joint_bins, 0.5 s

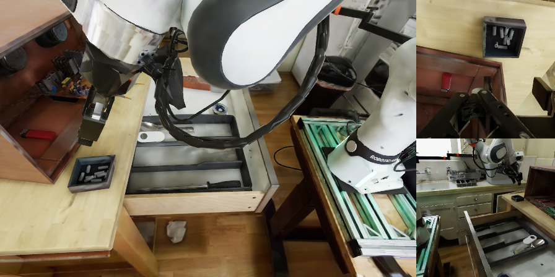R joints -5 11 16 -118 -6 160 3, 694 133 147, 51 11 -85, -19 98 1, 54. Camera 494 381 414, -3 -67 -74, -100 -2 6

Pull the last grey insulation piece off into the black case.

130 125 126 126 129 127 129 254
